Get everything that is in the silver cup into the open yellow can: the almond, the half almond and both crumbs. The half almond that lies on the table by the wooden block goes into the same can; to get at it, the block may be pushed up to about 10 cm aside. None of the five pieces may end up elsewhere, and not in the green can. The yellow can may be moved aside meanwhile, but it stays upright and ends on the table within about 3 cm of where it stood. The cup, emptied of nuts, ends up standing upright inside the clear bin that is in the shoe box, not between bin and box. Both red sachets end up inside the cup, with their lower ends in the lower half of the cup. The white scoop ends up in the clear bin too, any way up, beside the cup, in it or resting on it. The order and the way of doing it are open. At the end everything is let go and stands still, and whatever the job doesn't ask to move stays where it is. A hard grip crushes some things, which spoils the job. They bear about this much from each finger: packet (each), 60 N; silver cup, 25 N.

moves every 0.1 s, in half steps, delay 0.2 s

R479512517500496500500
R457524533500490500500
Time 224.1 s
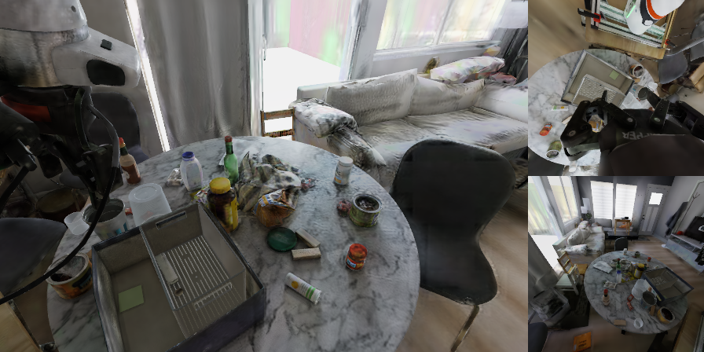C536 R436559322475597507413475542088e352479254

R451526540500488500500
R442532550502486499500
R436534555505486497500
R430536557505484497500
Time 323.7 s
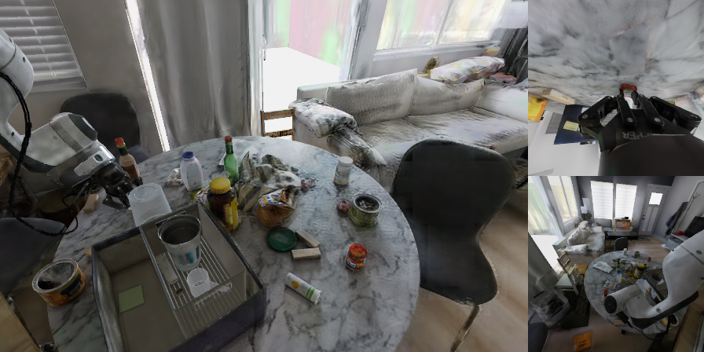C536 R404644402558576470546500589021e376506341

R488452499499498502480
R479424502498498501480
R468386497498496501481
R461354485
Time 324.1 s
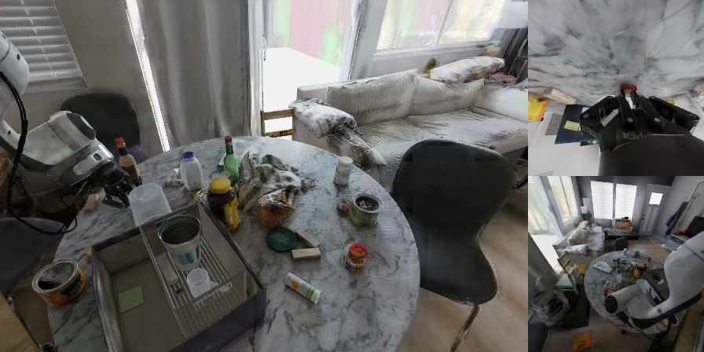C536 R403642403557577471546499589019e374503338

R456334471503498511490
R458326459508498523490
R477368458507496521490
R497372445511496526490
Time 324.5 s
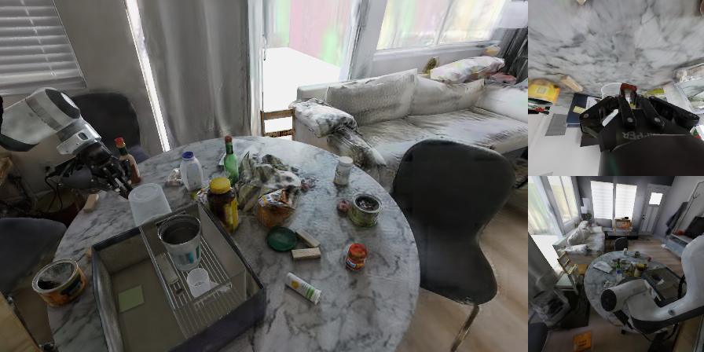C536 R396623404553581473547499588019e371494329

R508378438515496535490
R527378427519496543490
R547372418522496546490
R562394416523494542490
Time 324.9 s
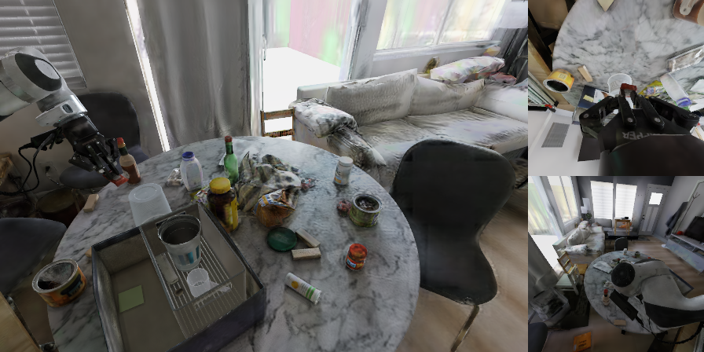C536 R395605399538590479547501588019e368482311

R566420417523494536490
R562446422520494531490
R560470428516494530490
R563484433516494530490
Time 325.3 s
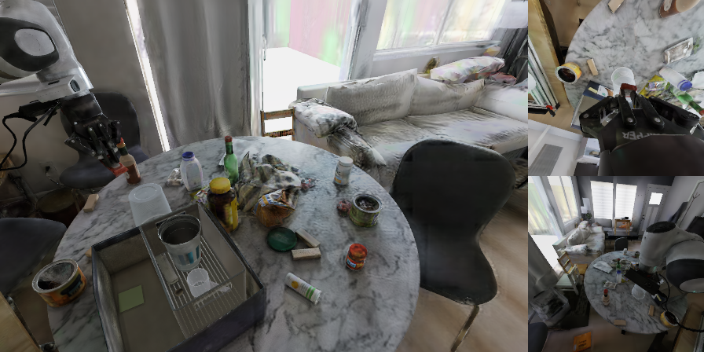C536 R406590389518598490547500588019e364476292

R568490436516496532490
R549494454512496522490
R550500456511496520490
R550508456513494520490
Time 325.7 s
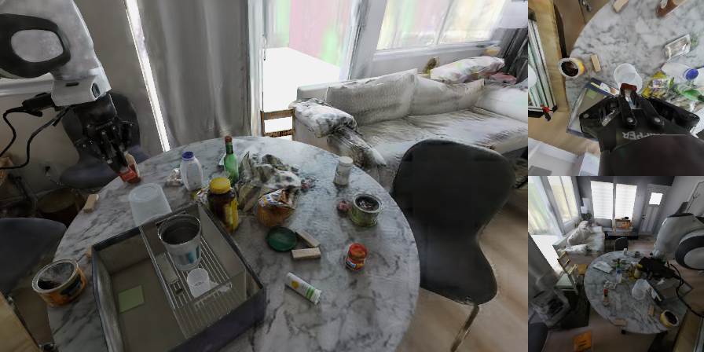C536 R417588380502600498547501588019e364475284

R560512451514494525490
R551510459511496520490
R556516458508496515490
R555526462505496512490
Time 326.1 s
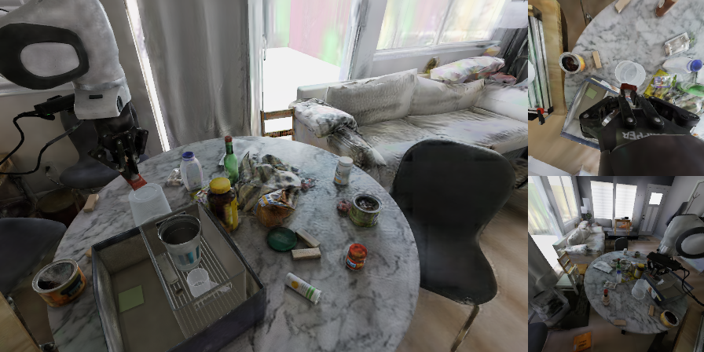C536 R426589374491599505547500588019e366475282

R562534458503496511490
R551530467502496509490
R557536469500496506490
R560540472
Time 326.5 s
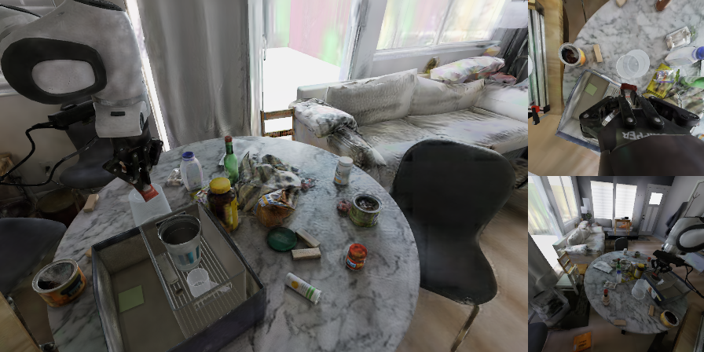C536 R434593367486599508547500588019e369475283

R567544469
R559538475
R554536480
R545534488
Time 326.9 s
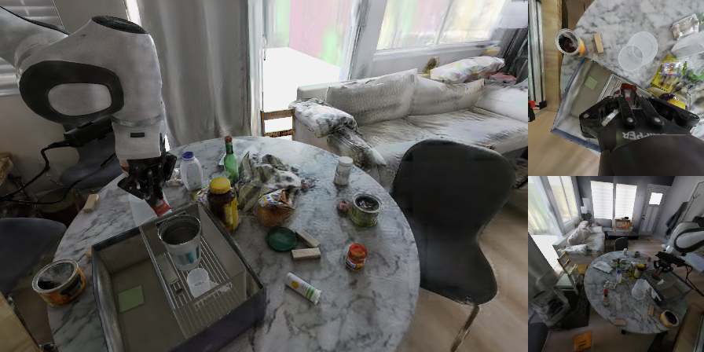C536 R442599361485599508547500588019e372476286

R540532491
R535530493
R531524494
R528520496
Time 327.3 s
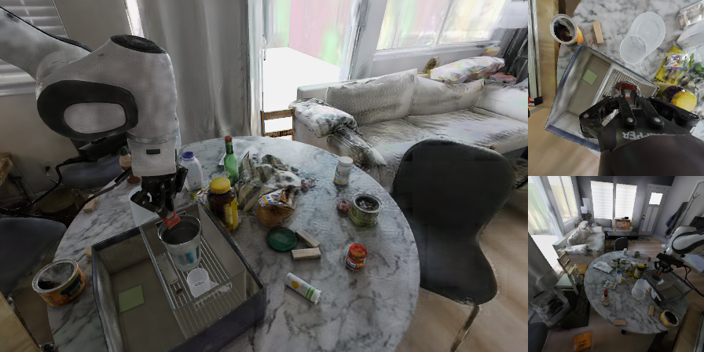C536 R447604358485599508547500588019e376477289

R526516497
R523514498
R523514498
R521514498
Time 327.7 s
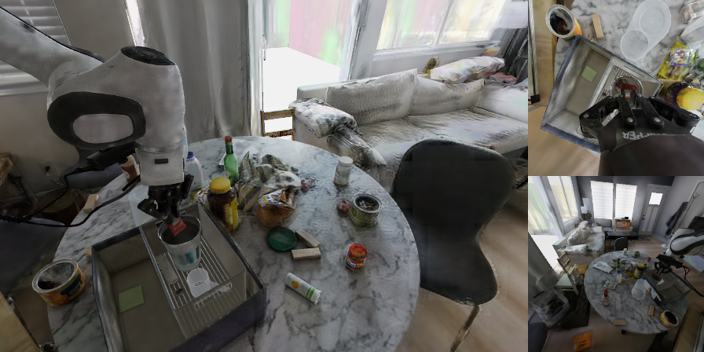C536 R449606356485599508547500588019e378477291

R519512499
R516508503
R513504504
R511502505
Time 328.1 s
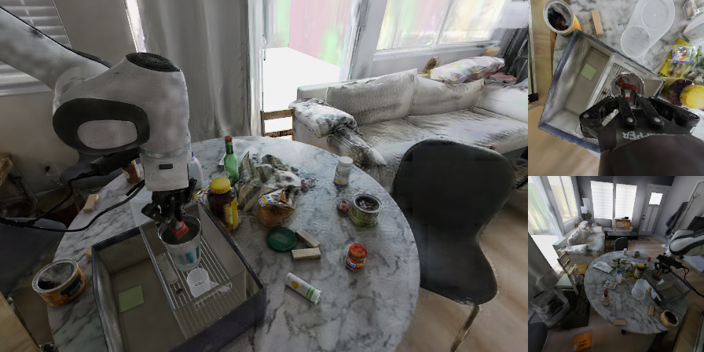C536 R451608355485599508547500588019e379478292

R511502505
R511502505
R509502505
R503502503
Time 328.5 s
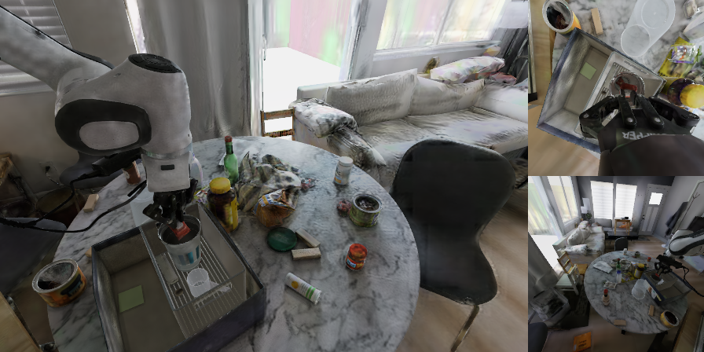C536 R452608355485599508546500589019e379478293

hold
R495498503
R494496500
R494496498
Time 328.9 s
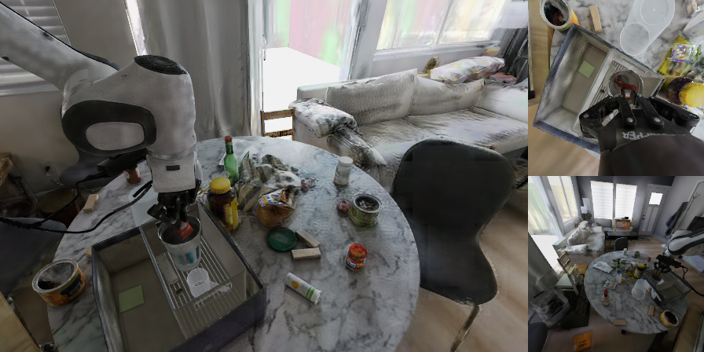C536 R453609356485599508545500589019e380478294

R497496497
R497498497
hold
hold
